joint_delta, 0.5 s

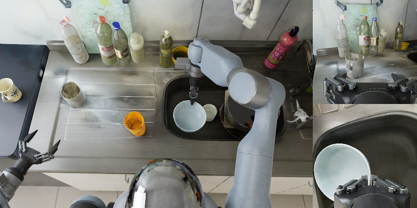R joints -128 -83 59 59 72 -29 -71, 525 -120 155, -29 1 -96, 94 -16 -28, 7. L joints 105 -67 -100 -117 -39 23 64, 302 457 295, 90 -35 -26, -36 -93 -1, 103. Camera -1 3 1209, 44 4 -90, 4 -100 -3

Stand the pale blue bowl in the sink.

R420492501464503512547493
